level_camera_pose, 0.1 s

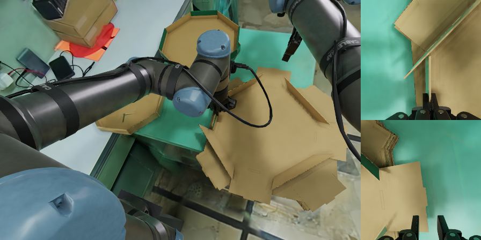R 263 657 557, -26 94 -23, 41 32 86, 25. L 2 677 368, 0 100 0, 95 0 -32, 3. Camera 751, -16 88 45, 98 18 0
R566664389474594477541532586025 L500669342500600500595500468003

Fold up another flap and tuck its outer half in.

R565668391470590469528539588026 L500669342500600500595500468001
